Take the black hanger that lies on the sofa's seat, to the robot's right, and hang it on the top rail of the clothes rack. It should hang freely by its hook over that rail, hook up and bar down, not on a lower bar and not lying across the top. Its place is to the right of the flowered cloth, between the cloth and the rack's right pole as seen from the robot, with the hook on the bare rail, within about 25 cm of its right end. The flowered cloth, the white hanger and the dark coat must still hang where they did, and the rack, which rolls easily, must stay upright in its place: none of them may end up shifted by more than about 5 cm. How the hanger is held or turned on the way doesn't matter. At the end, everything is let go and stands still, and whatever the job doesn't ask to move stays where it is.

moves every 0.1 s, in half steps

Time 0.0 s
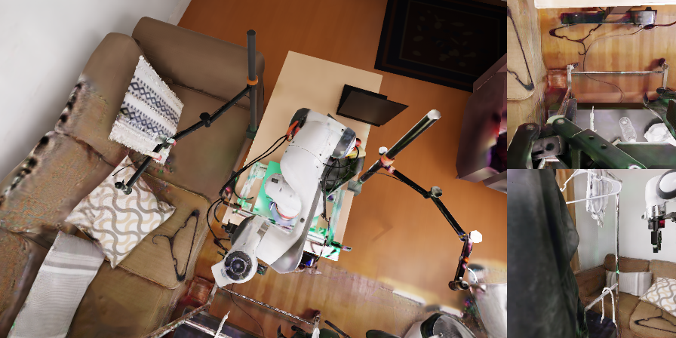C569 R492771266503600507593500464085e554709362

R487522504494500497460
R474544507491500492460
R459568510486498489460
R450582515480498486460
R448588514478498486460
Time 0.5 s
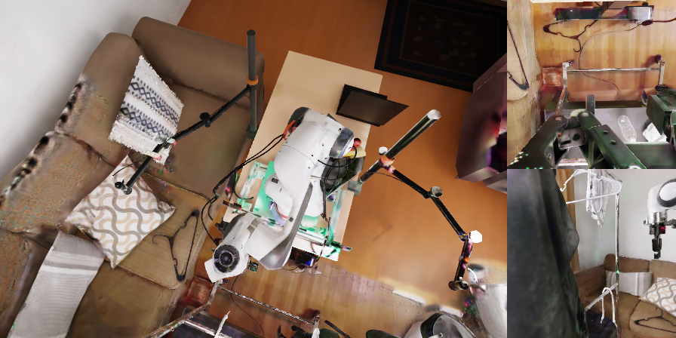C569 R487778267506600504593495464053e553709363

R463566511482498488469
R467564510482498490479
R466566508482496490489
R460576508480496490500
R466562508483498491500
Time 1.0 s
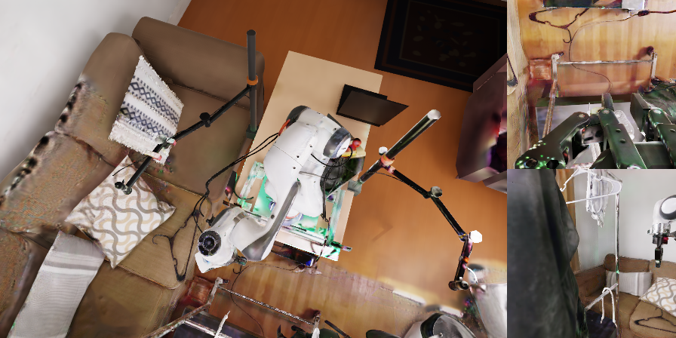C569 R479793270513599494593485466021e550709363

R464566509483498491500
R462568509483498491500
R455578512483498491500
R464562509487498493500
R463566511487498493500
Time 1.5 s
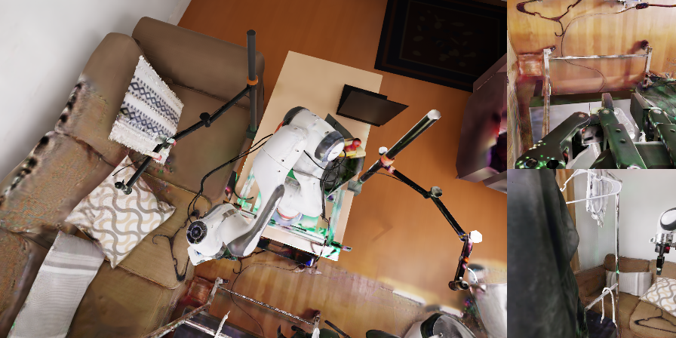C569 R472805273519597487592478468021e545707360

R459568510487498495500
R455578514487498495500
R463562511489498496500
R463566511491498496500
R460568508488496498500
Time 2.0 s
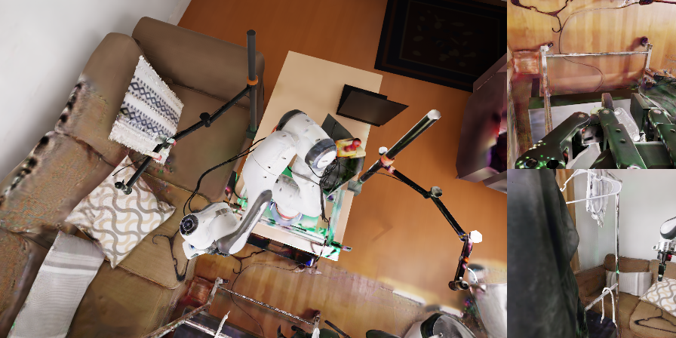C569 R466817277522596482591474469021e540705355

R455578510488496498500
R464564507490496498500
R461568511494496499500
R459570512494496501500
R450578515494496501500
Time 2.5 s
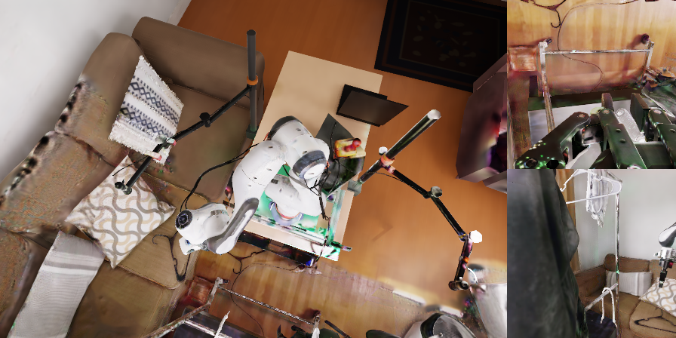C569 R460829280524594478591470472021e532703346

R457564512
R452566517
R448570516497496504500
R441578521497496506500
R449564521501496506500
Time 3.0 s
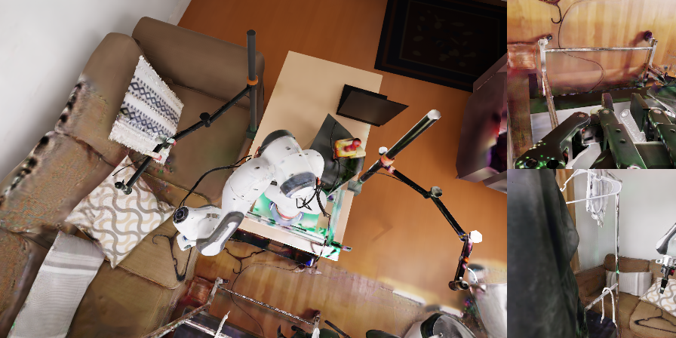C569 R455842283525593474591468474021e524704331

R446570524505496507500
R444574524504494509500
R440582527502494509500
R448568526504494509500
R447572530506494509500
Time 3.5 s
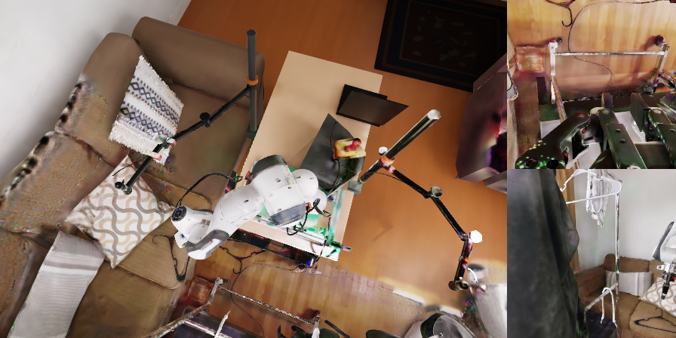C569 R449854287523594475592471475021e517708312

R445576530506494509500
R443582530504494511500
R452566527504496509500
R451572529504496509500
R450574529504496511500
